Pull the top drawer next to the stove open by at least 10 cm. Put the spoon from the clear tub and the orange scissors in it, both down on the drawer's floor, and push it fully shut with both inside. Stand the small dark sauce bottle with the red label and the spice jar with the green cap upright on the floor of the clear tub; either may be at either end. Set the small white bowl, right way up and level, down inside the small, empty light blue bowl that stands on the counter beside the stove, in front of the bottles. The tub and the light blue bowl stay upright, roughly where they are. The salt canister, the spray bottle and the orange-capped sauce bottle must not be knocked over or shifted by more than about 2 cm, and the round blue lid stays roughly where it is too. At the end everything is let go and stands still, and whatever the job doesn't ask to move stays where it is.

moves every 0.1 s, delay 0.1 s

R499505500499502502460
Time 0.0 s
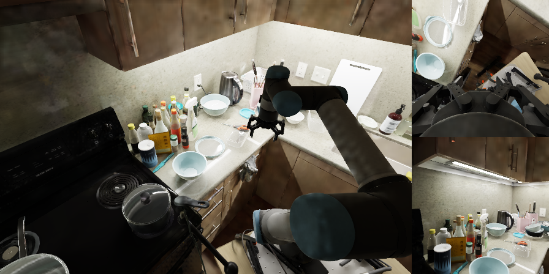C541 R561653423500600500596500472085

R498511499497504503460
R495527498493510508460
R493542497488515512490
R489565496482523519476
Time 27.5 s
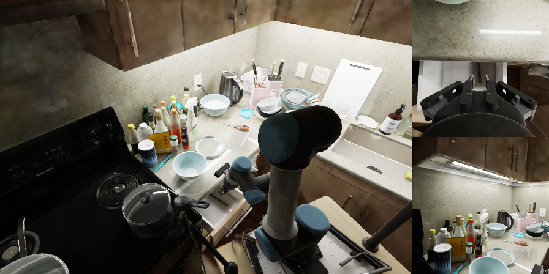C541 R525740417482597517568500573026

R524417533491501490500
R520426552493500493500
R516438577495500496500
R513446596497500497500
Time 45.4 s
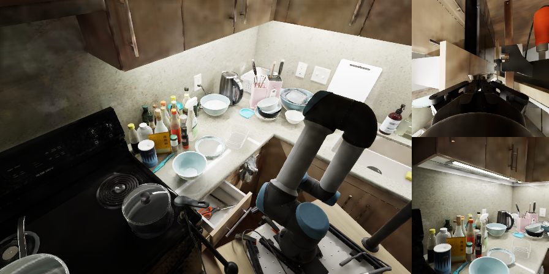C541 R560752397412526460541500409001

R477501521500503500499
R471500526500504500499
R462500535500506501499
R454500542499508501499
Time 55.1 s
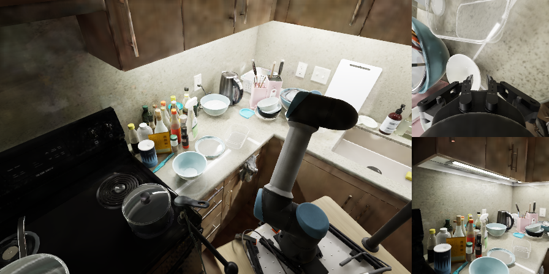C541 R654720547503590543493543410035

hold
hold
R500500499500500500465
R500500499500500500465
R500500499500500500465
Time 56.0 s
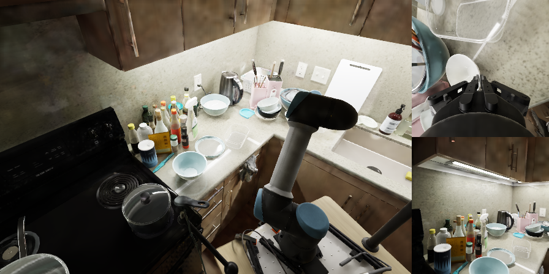C541 R654720547503590543493543410006

R500495498500500500494
R500489496
R500475490
R500460485
R495444478
R490433473
R473435468501498500494
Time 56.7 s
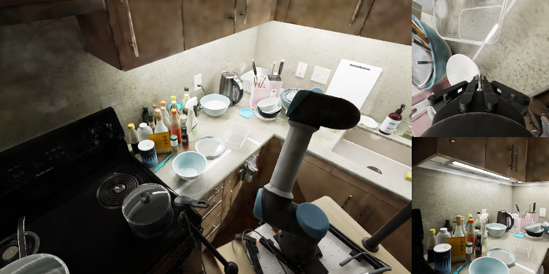C541 R654712544503590543493543410006

R458440466500497500494
R435452463500495500494
R415462461500493500494
R399470458500492500494
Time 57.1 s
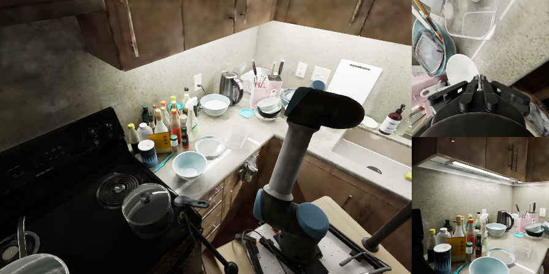C541 R645699536502590543495543410006

R389474456499492499494
R384477452499491499494
R382479449499490499494
R383482444499488499494
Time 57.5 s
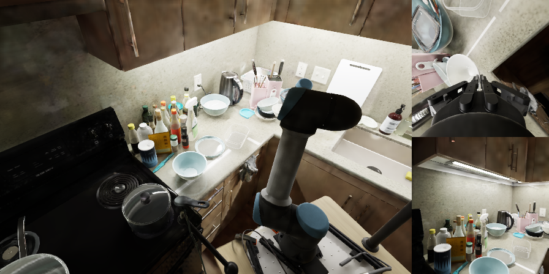C541 R619693525499591542502542409006

R384484440499487499494
R386486435499485499494
R388488431498484499494
R391491427498482499494
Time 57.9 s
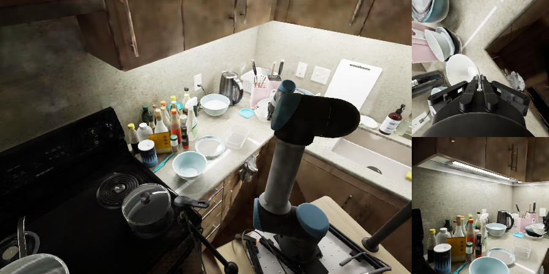C541 R591690511496591540512540409006

R394493423498481499494
R396495419497480499494
R398496417497479499494
R399497416497479499494
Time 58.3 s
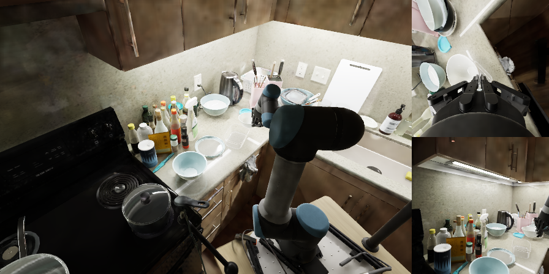C541 R565688493490592537526538411006

R399497415497478499494
R400498415497478499494
R400498414497478499494
R400499415497479499494
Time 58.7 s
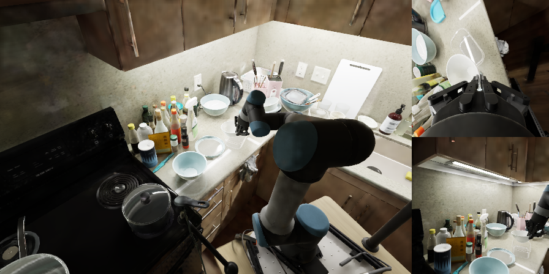C541 R540688473485594532542535416006

R401499416497480499494
R403502422498483499494
R405505427498485499494
R412508437499489499494
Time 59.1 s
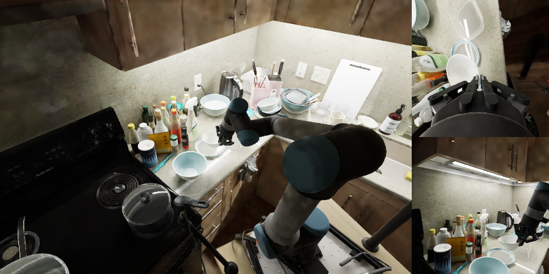C541 R517688453481595526556533424006

R418511446499492500494
R429511458500495500494
R439511467
R454509477
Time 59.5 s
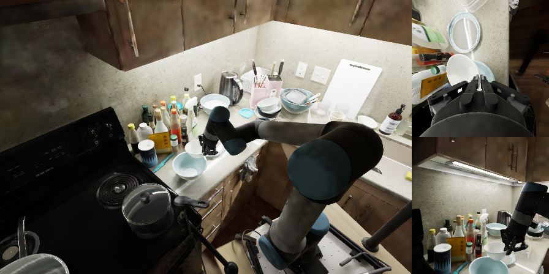C541 R497691439480595524562531428006

R465506484
R477503490
R486501495
R492500498
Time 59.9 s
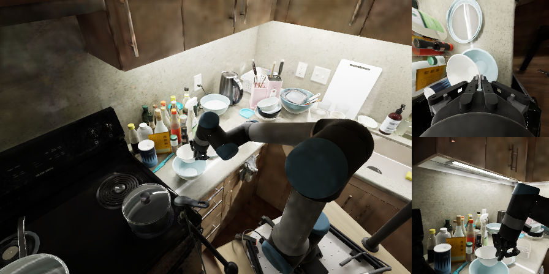C541 R488693434479595524562531428006

R495499500
R497498501
R497498502
R498498502
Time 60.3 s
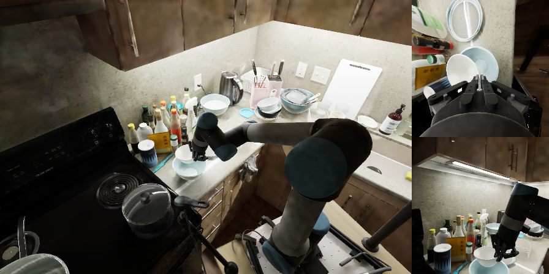C541 R487694433479595524562531428006

R499499501
hold
hold
hold
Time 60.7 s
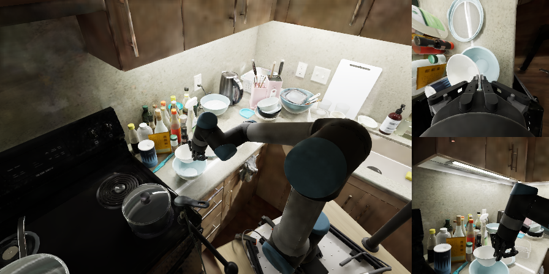C541 R486693434479595524562532428006

hold
R500505500
R500509501
R499522502
R499534502
R499544502
R500550502
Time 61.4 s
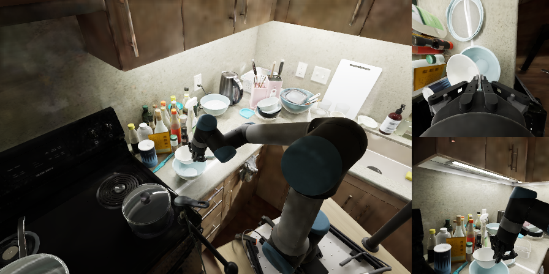C541 R486697434479595524562532429006

R501550500
R502548498
R503539497
R503532497
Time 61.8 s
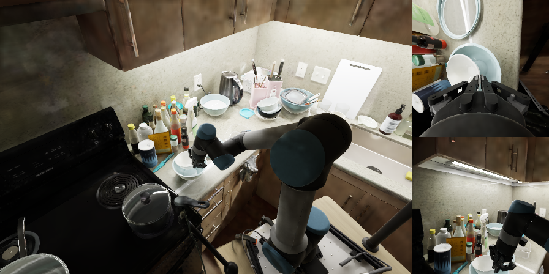C541 R486708435479595524562532429006

R503525498
R502519498
R502514499
R502509499
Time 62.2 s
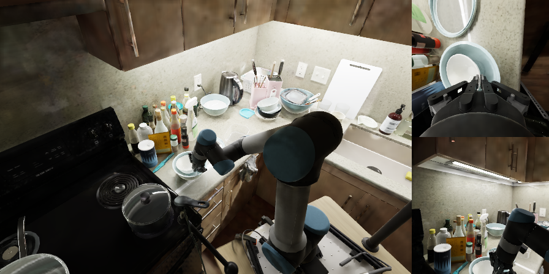C541 R486715434479595524562532429006

R502506499
R502504499
R501503499
R501502499
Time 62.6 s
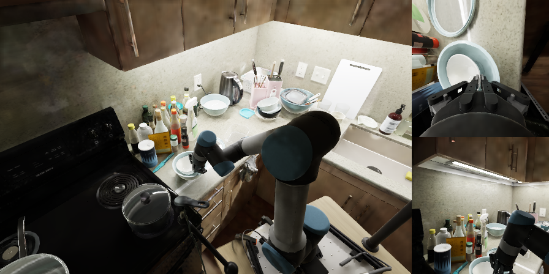C541 R486716434479595524562532429006

hold
R501501500500500500514
R501500500500500500510
R501500500500500500510
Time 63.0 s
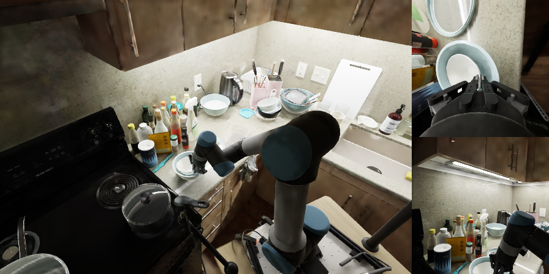C541 R486716434479595524562532428006

R500500500500500500510
hold
hold
hold
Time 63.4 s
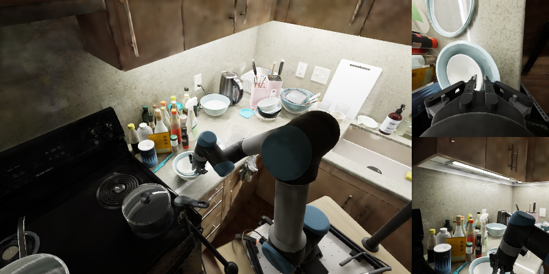C541 R487717434479595524562532428016

hold
R501494499
R502488497
R504473495500499500500
R506459494501498499500
R504446498505493498500
R501437503508488497500
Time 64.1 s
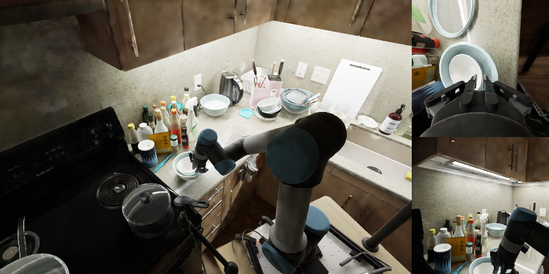C541 R487712433479595524563532429016

R498438514513480496500
R496442523516474495500
R495454539522465493500
R495465553526458491500
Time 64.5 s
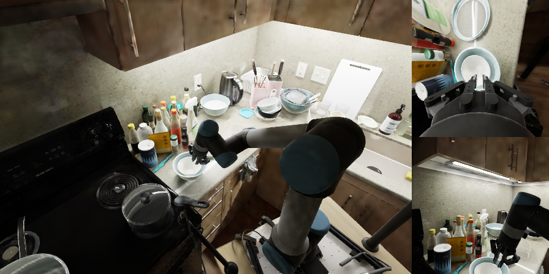C541 R487698435478593529573535442016

R496476566531451490500
R496484575534447489500
R497489580536444488500
R497492583537442488500
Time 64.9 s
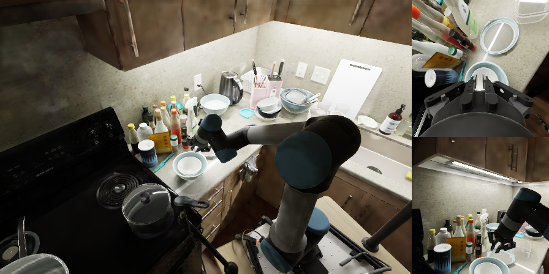C541 R486692450471587541591538483016

R496494581536443488500
R496496579536444488500
R494502570533449489500
R493507563530454490500
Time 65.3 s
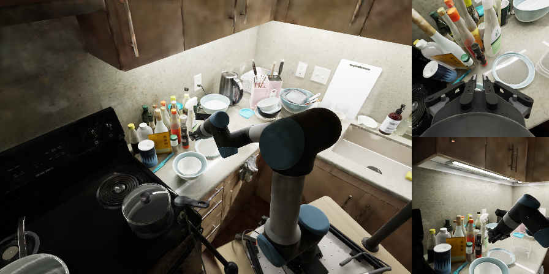C541 R485690469457577548589526538016

R490514550526461492500
R488519539522467493500
R488519527516475495500
R489518519512482496500
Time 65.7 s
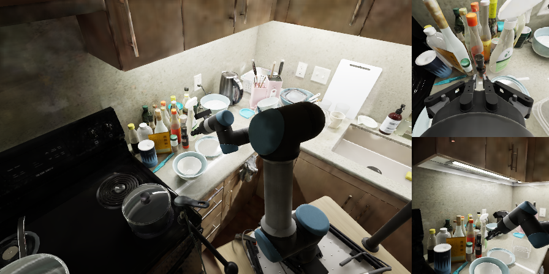C541 R483693482446569547571508570016

R493513512507489498500
R495508507504494499500
R498504504502497499500
R499502503
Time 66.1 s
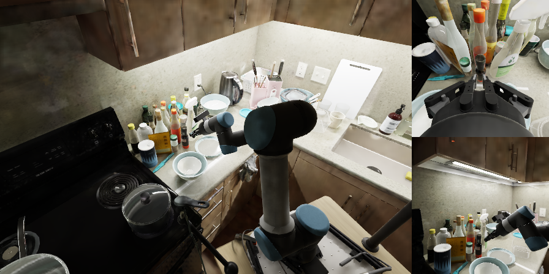C541 R481697485442567546563501578016

R499501502
hold
hold
hold
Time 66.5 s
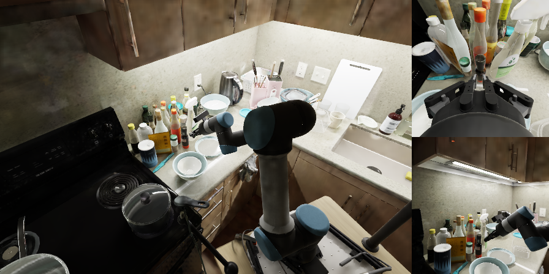C541 R480697485442567546562500579016

hold
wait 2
R500500499500500500540
R500499499500500500540
R498504501500500500540
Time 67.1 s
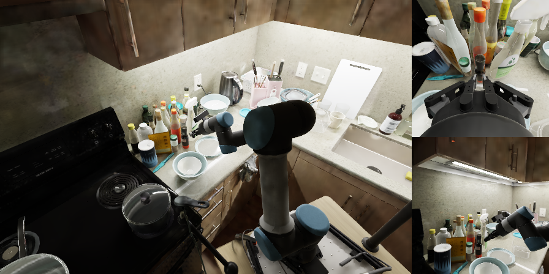C541 R480697486442567546562500578016

R496508503500500500540
R490518508500500501527
R484527513500500501512
R480533516
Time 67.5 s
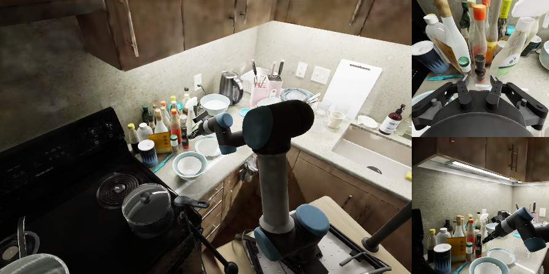C541 R480699486442567546562500578056

R477536518
R477535518
R478533517
R479529516
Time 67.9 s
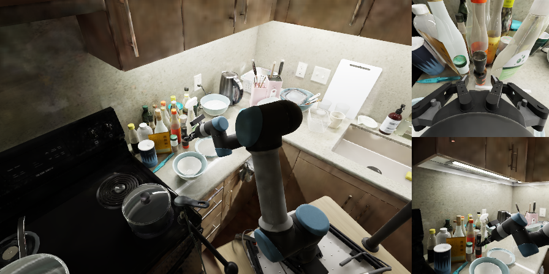C541 R475707491442567546562501578058

R480527515
R483522513
R485518511
R490512508
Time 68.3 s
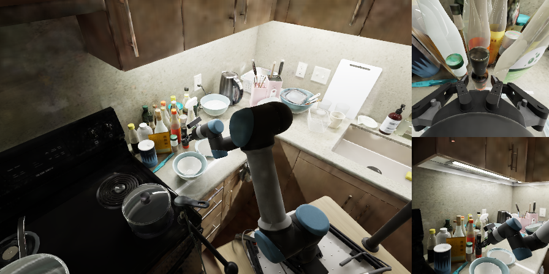C541 R470714494442567546562501578058

R493507505
R496504503
R498502501
hold
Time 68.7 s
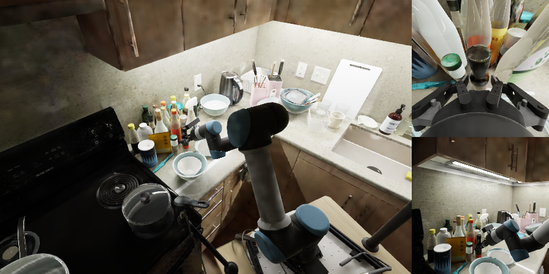C541 R468716496442567546562501578058

hold
hold
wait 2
R500499500500500500460
R500499500500500500460
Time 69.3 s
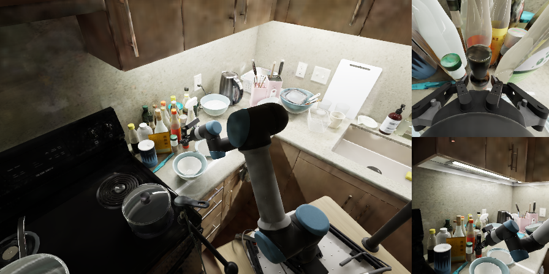C541 R468717496441567546562501578058

R500499500500500500460
hold
R500499500500500500460
R500500500500500500460
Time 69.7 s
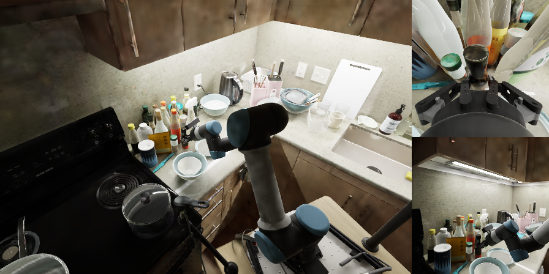C541 R468717496441567546562501578041

R500500500500500500460
R500494500500500500460
R500489500
R505473496
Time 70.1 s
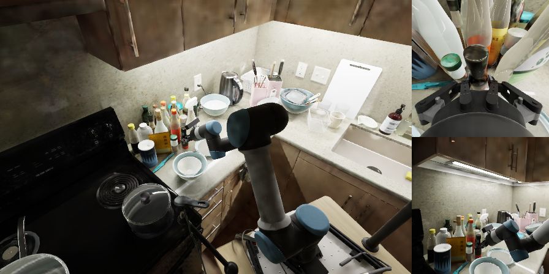C541 R468716496441567546562501578041

R509459493
R521445486
R531436481
R546441484501501500490
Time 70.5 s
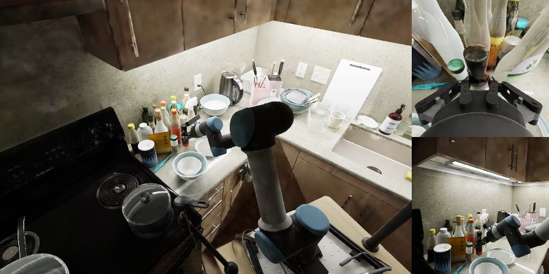C541 R470709494442567546562501578041

R558448489501503500490
R577462501501505500490
R592474511501507500490
R603484522501508500490
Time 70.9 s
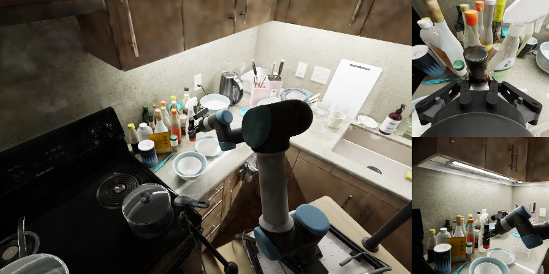C541 R483696492443567547564500577041

R610491529501509500490
R611496536500509500490
R611499541500509500490
R607502546500508500490
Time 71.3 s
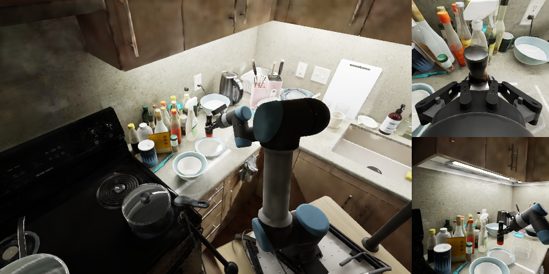C541 R508694498446567551569500572041

R604504550501508500490
R595506549501507500490
R587507549501506500490
R573507543500505500490
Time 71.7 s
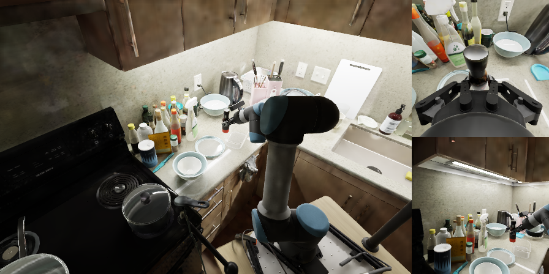C541 R533695510450567555574500568041

R562507538500504500490
R547506529500503500490
R535505522
R523503514
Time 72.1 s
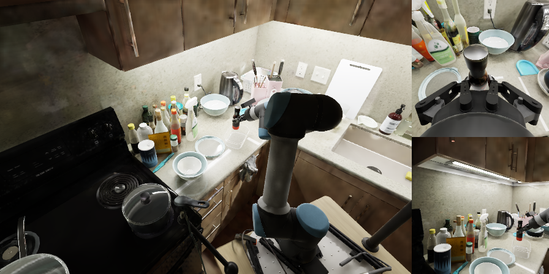C541 R548696519452567556576500565041

R514502509
R508501505
R504501503
R502500502
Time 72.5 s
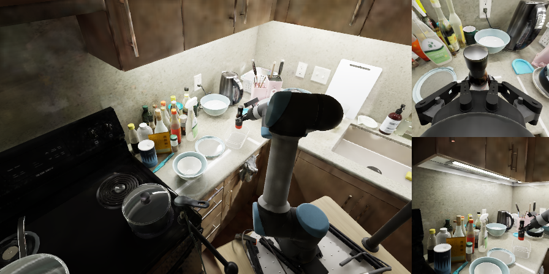C541 R552697521452567557577500564041

R502500502
R501500501
hold
hold
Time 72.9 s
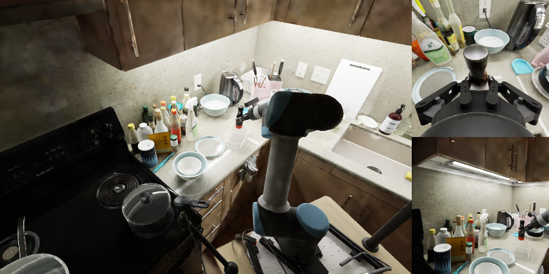C541 R552697522452567557577500564041

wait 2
R500506500
R500512500
R500526500
R500539500
R500545499
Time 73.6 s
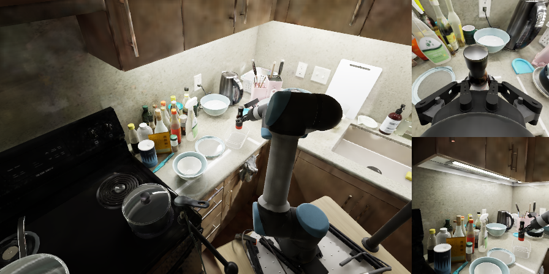C541 R553699522452567557577500564041

R500547499
R500539499
R500532499
R500524498
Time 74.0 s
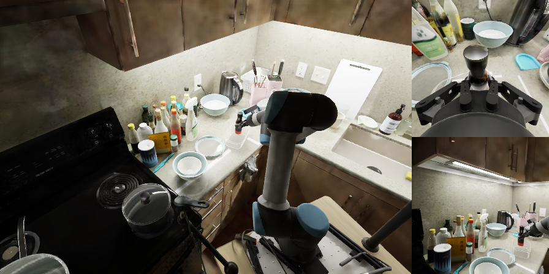C541 R553710522452567557577500564041

R500518498
R500512498
R499508498
R499505499
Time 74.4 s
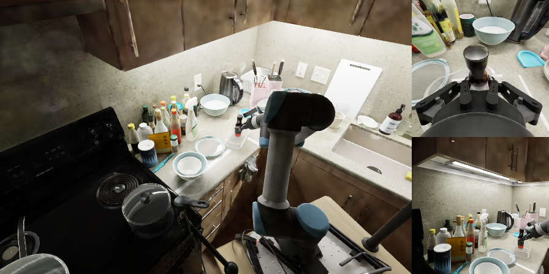C541 R553714522452567557577500564041

R499503499
R499502499
R499502499
hold
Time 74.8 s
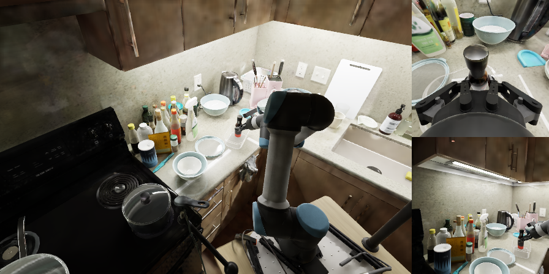C541 R553715522452567557577500564041

hold
R500501499500501500521
R500500499500501500521
R500500499500501500521
R500500500500500500521
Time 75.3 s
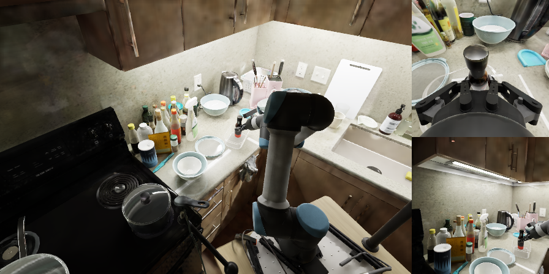C541 R553715522453567557577500564043

R500499500500500500516
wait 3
R502495497
R505491494
R512478486
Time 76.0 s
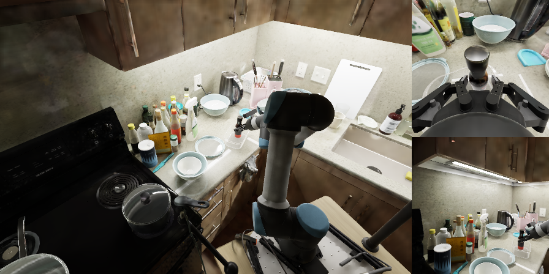C541 R553715522453567557577500564061

R518466478
R521455473
R521448470
R507451467500496499500
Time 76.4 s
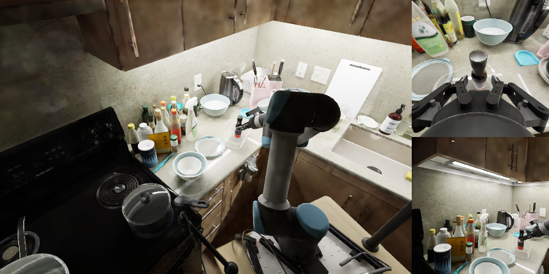C541 R556708517453567557577500564061

R492456465500492498500
R465466460499485497500
R442474456498479496500
R418480451498474495500
